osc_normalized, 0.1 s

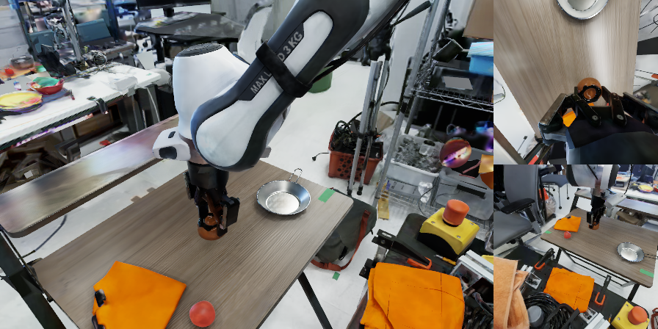R 635 78 90, 0 0 -100, -99 14 0, 59. Camera 271 405 562, 53 -63 -56, -77 -64 0

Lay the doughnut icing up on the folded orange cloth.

[0.008, 0.070, 0.000, 0.002, 0.001, -0.026, 0.58]
